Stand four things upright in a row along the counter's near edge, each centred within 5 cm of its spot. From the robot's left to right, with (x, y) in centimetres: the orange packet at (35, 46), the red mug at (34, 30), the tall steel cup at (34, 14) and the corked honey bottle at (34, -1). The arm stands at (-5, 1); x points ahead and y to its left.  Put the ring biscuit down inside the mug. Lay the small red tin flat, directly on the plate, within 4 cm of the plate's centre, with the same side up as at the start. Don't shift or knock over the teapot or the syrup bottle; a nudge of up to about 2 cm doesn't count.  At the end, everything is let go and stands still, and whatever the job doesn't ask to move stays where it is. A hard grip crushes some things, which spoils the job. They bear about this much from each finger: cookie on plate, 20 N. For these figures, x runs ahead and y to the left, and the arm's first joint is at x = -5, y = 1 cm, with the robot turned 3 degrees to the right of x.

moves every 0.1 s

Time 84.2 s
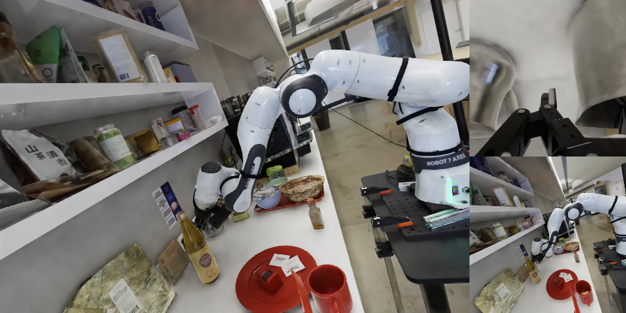C511 R418607468447578533449502414050e551508427

R491504502500501503500
R491505502500501503500
R492505503
R493505502
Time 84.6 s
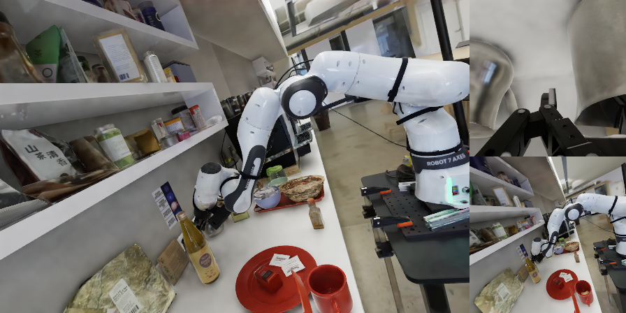C511 R417607468446577533449500414050e551509427

R494504502
R496502501
R498500501
R500499501
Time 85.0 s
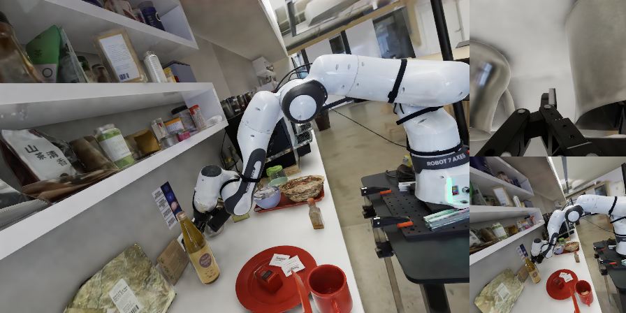C511 R415608468445577533449500414050e550511427

R501498502
R502499501
R502499501
R502500500
R502500500
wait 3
R502500499
R502499499
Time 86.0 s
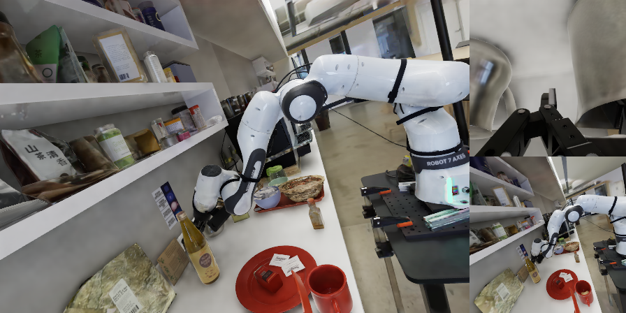C511 R415608469445576533449500414050e550511427

R502500499499500500460
R502499499499500500460
R502500499499500500460
R502500499500500499463
